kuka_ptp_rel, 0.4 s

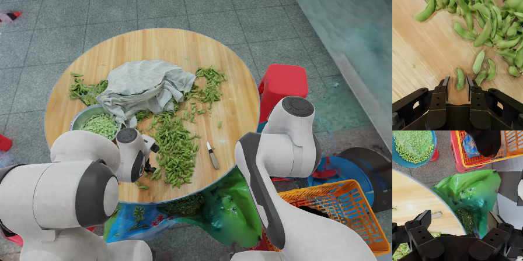R joints 0 -42 0 -154 1 111 45, 325 -226 304, 0 1 -100, -100 0 0, 85. L joints 12 5 -11 -159 4 164 -20, 381 229 40, 0 0 -100, -47 -88 0, 26. Camera 6 -21 1063, 50 3 -87, 4 -100 -1

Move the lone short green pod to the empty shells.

L: PTP_REL {A1 -0.35, A2 2.85, A3 0.51, A4 0.64, A5 2.46, A6 2.11, A7 -3.27}
L: GRIP(25.8)
